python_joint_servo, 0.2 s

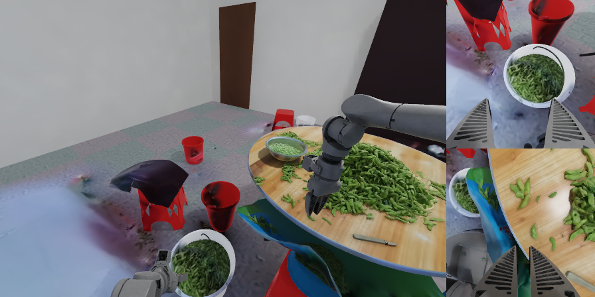R joints 40 -53 -99 -75 131 -79 -38, 513 -310 75, 0 0 -100, 27 -96 0, 23. L joints 67 1 0 -103 1 55 1, 435 249 -223, 50 4 -87, 0 -100 -4, 118. Base. Camera 45 25 624, 87 0 -50, 0 -100 -1
right.servo_j([0.699, -0.921, -1.721, -1.312, 2.286, -1.384, -0.667])
right.gripper.move(0.023)
left.servo_j([1.178, 0.019, -0.002, -1.796, 0.015, 0.967, 0.011])
left.gripper.move(0.118)
base.move(0.000, 0.000, 0.000)

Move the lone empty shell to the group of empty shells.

base.move(0.009, -0.005, 0.016)
